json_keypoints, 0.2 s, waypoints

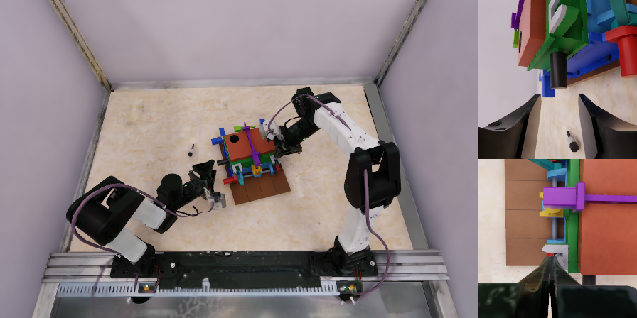R 314 -114 136, -16 69 -71, 97 26 3, 0. L 295 93 89, 63 -75 -19, -38 -9 -92, 39. Camera -159 -17 945, 49 3 -87, 0 -100 -3
{"right": {"points": [332.9, -196.0, 221.2, 304.1, -116.2, 135.7, 323.5, -111.1, 136.3]}, "left": {"points": [219.6, 183.7, 111.0, 284.0, 90.6, 61.5, 306.5, 96.0, 116.0]}}

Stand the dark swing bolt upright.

{"right": {"points": [321.7, -199.4, 229.1, 291.5, -119.3, 144.4, 310.8, -114.3, 144.6]}, "left": {"points": [219.6, 183.6, 111.4, 283.8, 90.5, 61.2, 306.8, 96.0, 116.4]}}
